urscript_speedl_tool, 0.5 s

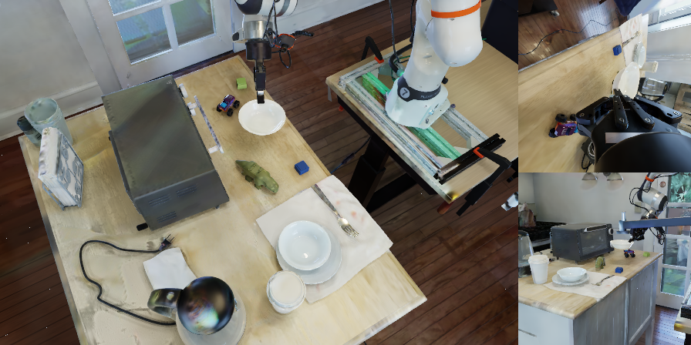R 11 886 815, 5 68 -73, 4 -73 -68, 3. Camera 1015, 1 85 53, 100 -1 0

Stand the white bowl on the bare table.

speedl(in_tool([-0.004, -0.087, 0.038, -0.02, -0.03, 0.03]), a=5)
rq_move(254)
